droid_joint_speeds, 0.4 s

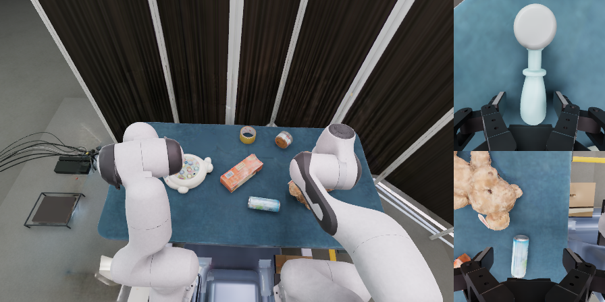R joints 0 -40 1 -154 0 113 45, 331 -250 304, 0 -2 -100, -100 -1 0, 85. L joints 2 30 20 -131 -4 171 -75, 517 497 22, 14 21 -97, 80 -60 -2, 59. Camera -121 48 1141, 57 2 -82, 7 -100 2

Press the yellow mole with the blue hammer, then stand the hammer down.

[0.00, 0.00, 0.00, 0.00, 0.00, 0.00, 0.00, 0.00, -0.04, 0.00, 0.03, 0.00, -0.07, 0.00, 0.07, 0.55]
